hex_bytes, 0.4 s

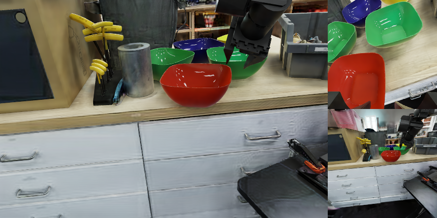R 170 183 549, -1 63 78, 94 28 -21, 42. Camera 316, -4 48 88, 100 7 0

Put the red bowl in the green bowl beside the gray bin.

7657F89327F581781F6F0
